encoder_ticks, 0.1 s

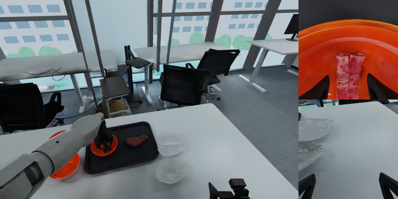R joints 31 -3 -2 126 -5 -27 0, 441 -235 139, 92 1 -38, 0 -100 -3, 89. L joints 56 36 -70 -52 -40 -44 64, 710 321 33, 0 0 -100, -47 88 0, 51. Torso joints -242. Base. Camera 154 58 775, 81 0 -58, 0 -100 0
2405,2013,2028,3478,1991,1742,2044,89,2682,2454,1250,1455,1598,1546,2781,51,-242,0,0,2048

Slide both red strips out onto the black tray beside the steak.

2405,2013,2028,3478,1991,1742,2044,89,2697,2452,1207,1466,1609,1551,2755,42,-242,0,0,2048
